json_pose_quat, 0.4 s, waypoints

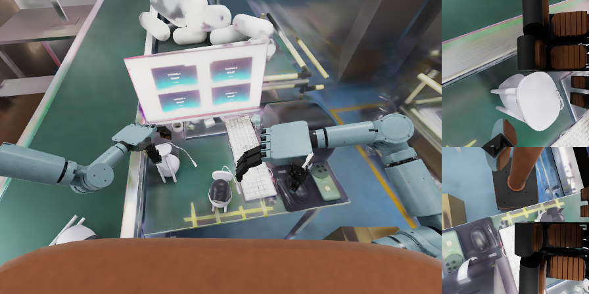R 348 -133 276, -18 -24 -95, -50 -81 30, 122, tips -78 -50 122, -115 -188 106, -89 -199 102, -14 -81 61, 5 -92 52. L 536 252 143, -19 -15 -97, 98 5 -20, 104, tips -77 61 116, -100 178 110, -76 190 106, -12 82 61, 8 91 52. Base. Camera 62 3 775, 62 2 -79, 1 -100 -1
{"right": {"position": [0.348, -0.133, 0.276], "rotation": [0.141, 0.950, -0.272, -0.052], "gripper": 0.122, "thumb": [-0.078, -0.050, 0.122], "index": [-0.115, -0.188, 0.106], "middle": [-0.089, -0.199, 0.102], "ring": [-0.014, -0.081, 0.061], "little": [0.005, -0.092, 0.052]}, "left": {"position": [0.536, 0.252, 0.143], "rotation": [0.019, -0.680, -0.723, 0.118], "gripper": 0.104, "thumb": [-0.077, 0.061, 0.116], "index": [-0.100, 0.178, 0.110], "middle": [-0.076, 0.190, 0.106], "ring": [-0.012, 0.082, 0.061], "little": [0.008, 0.091, 0.052]}, "base": [0.000, 0.000, 0.000]}

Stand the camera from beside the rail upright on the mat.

{"right": {"position": [0.348, -0.132, 0.276], "gripper": 0.123, "thumb": [-0.078, -0.051, 0.121], "index": [-0.114, -0.187, 0.106], "ring": [-0.014, -0.081, 0.062], "little": [0.006, -0.092, 0.053]}, "left": {"position": [0.534, 0.251, 0.136], "index": [-0.101, 0.178, 0.110]}}
